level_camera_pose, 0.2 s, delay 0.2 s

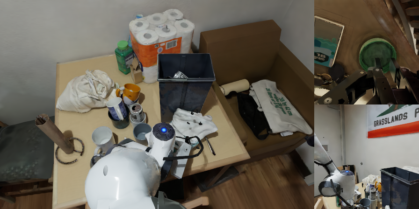R 6 889 277, -3 100 -1, -38 -3 -93, 20. Camera 919, 0 82 57, 100 0 0
R502722319497600499462497407020

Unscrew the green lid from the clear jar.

R504724320500600500463500407020
